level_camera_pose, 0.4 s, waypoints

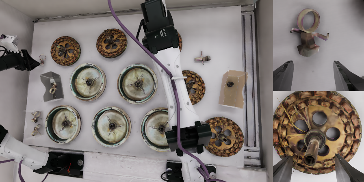R -10 571 267, -1 82 58, 98 -12 17, 49. L -667 627 216, 12 84 52, 98 -1 -21, 45. Camera 698, -19 98 9, 98 19 0
R497643317499582558598488517049 L333657304512584552598499479045

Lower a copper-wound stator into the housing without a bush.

R498652318502581559598486516050 L333657304512584552598499479046
